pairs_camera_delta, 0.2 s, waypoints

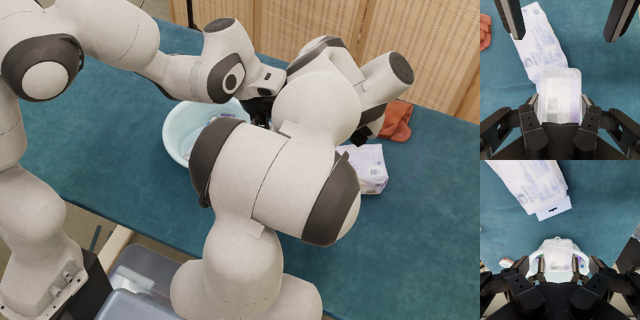R 147 -64 1290, -45 32 83, -43 74 -51, 85. L 83 -61 1354, 38 66 65, -42 75 -51, 57. Camera 1256, 0 -57 -82

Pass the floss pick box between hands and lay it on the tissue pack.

R: position x=-16 y=+11 z=+35 rotation rx=+0.0 ry=-0.4 rz=-0.1 | L: position x=+0 y=+0 z=+0 rotation rx=+0.1 ry=+0.0 rz=+0.1 grip=-40
